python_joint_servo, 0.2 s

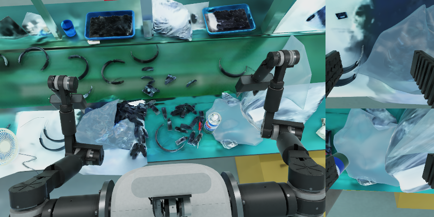R joints -55 71 97 -109 22 145 -1, 482 -419 233, -1 2 -100, 6 -100 -2, 80. L joints -116 -96 99 -109 4 138 -5, 478 431 157, -3 2 -100, -4 -100 -2, 65. Camera 7 18 1251, 38 -2 -92, -7 -100 0
right.servo_j([-0.966, 1.239, 1.690, -1.895, 0.389, 2.535, -0.023])
right.gripper.move(0.080)
left.servo_j([-2.033, -1.682, 1.721, -1.905, 0.069, 2.408, -0.093])
left.gripper.move(0.065)

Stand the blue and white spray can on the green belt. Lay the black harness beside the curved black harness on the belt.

right.servo_j([-0.982, 1.234, 1.703, -1.924, 0.470, 2.529, -0.103])
left.servo_j([-2.010, -1.735, 1.807, -1.948, 0.045, 2.418, -0.045])
left.gripper.move(0.051)
